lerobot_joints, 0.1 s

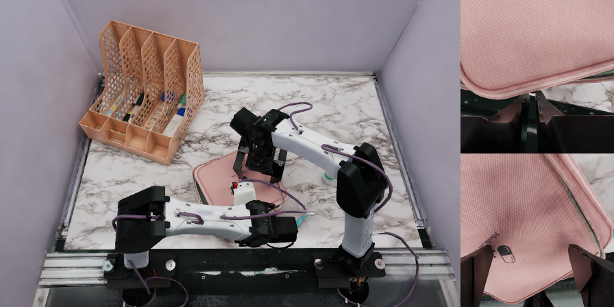R joints 45 110 92 -68 6 60, 246 -38 108, 10 -3 -99, -27 -96 0, 88. L joints -85 103 74 -66 -30 -98, 89 6 81, 51 13 -85, 23 -97 -1, 11. Camera -172 50 968, 50 -1 -87, -1 -100 1
{"right_j1.pos": 44.9, "right_j2.pos": 110.1, "right_j3.pos": 91.7, "right_j4.pos": -68.1, "right_j5.pos": 6.1, "right_j6.pos": 59.7, "right_grip.pos": 99, "left_j1.pos": -84.8, "left_j2.pos": 103.1, "left_j3.pos": 73.8, "left_j4.pos": -65.8, "left_j5.pos": -30.3, "left_j6.pos": -98.3, "left_grip.pos": 12}

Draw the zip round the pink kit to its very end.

{"right_j1.pos": 44.5, "right_j2.pos": 113.1, "right_j3.pos": 89.6, "right_j4.pos": -68.0, "right_j5.pos": 7.9, "right_j6.pos": 60.0, "right_grip.pos": 100, "left_j1.pos": -84.7, "left_j2.pos": 103.2, "left_j3.pos": 73.1, "left_j4.pos": -65.7, "left_j5.pos": -35.5, "left_j6.pos": -98.2, "left_grip.pos": 0}
